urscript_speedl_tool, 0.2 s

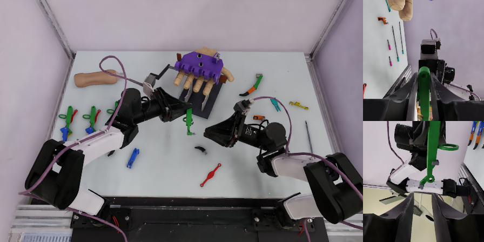R 75 728 392, -93 -13 33, -12 99 6, 25. L 6 731 486, 88 12 47, 15 -99 -3, 16. Camera 958, -1 86 51, 100 1 0

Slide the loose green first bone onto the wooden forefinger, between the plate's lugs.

speedl(in_tool([-0.002, 0.003, -0.002, -0.01, -0.01, 0.01]), a=5) # right
rq_move(178) # right
speedl(in_tool([0.006, 0.005, -0.003, 0.00, 0.00, 0.01]), a=5) # left
rq_move(255) # left
